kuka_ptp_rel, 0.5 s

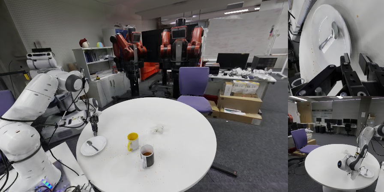R joints 18 47 21 -106 -32 95 90, 354 175 24, -41 -70 -59, 30 51 -81, 24. Camera 127 -690 696, 64 65 -41, 68 -73 -8

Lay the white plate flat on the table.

PTP_REL {A1 0.37, A2 -0.27, A3 -0.29, A4 0.20, A5 0.30, A6 -1.47, A7 -0.33}
GRIP(24.5)
